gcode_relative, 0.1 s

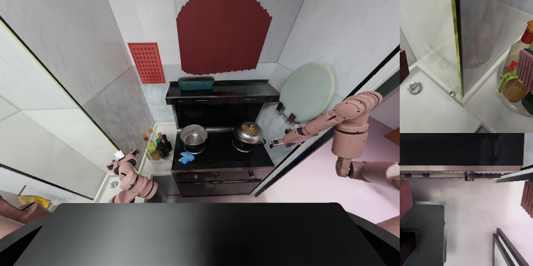R 436 -437 397, 30 0 -95, 4 -100 1, 81. L 394 421 374, 61 60 -52, 70 -71 -1, 81. Base. Camera 59 -1 903, 69 0 -72, 0 -100 0

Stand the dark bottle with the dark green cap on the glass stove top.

M100 (base) 4.9 0.0 -0.5
